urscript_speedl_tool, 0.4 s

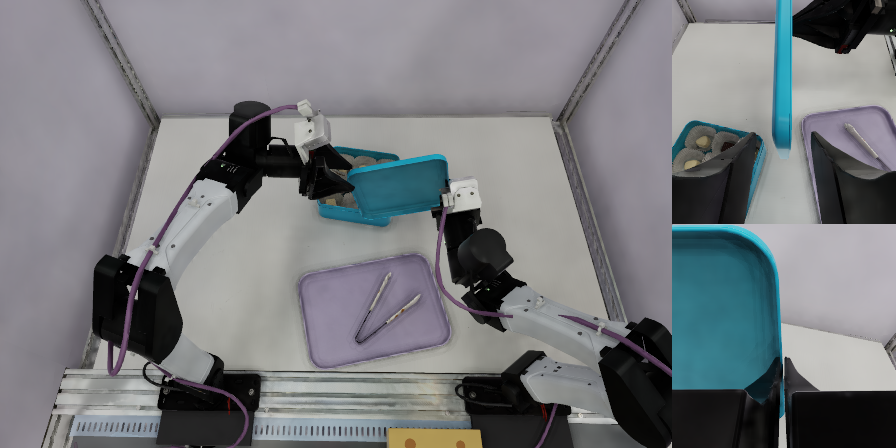R 193 712 496, -8 -13 99, 98 -21 5, 2. L 0 672 494, 98 17 7, 6 4 -100, 41. Camera 965, -3 86 50, 100 3 0

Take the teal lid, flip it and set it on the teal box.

speedl(in_tool([0.000, 0.000, 0.000, 0.00, 0.00, 0.00]), a=5) # right
rq_move(255) # right
speedl(in_tool([0.005, 0.002, 0.005, 0.01, -0.02, 0.02]), a=5) # left
rq_move(136) # left
